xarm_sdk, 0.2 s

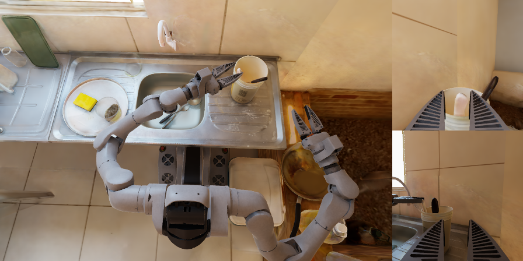R 376 -449 593, 94 35 0, 35 -94 0, 49. L 559 -182 607, 53 -84 -5, -85 -53 0, 50. Camera -16 -23 1402, 34 1 -94, 4 -100 0
right.set_servo_cartesian([376.0, -449.1, 592.8, -84.5, -89.9, -75.2])
right.set_gripper_position(350)
left.set_servo_cartesian([558.5, -182.3, 607.3, -176.5, -87.4, -61.2])
left.set_gripper_position(351)

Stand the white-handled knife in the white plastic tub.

right.set_servo_cartesian([376.1, -449.2, 593.0, -20.0, -89.9, -139.6])
right.set_gripper_position(365)
left.set_servo_cartesian([532.5, -143.6, 611.9, -179.3, -86.6, -58.3])
left.set_gripper_position(357)
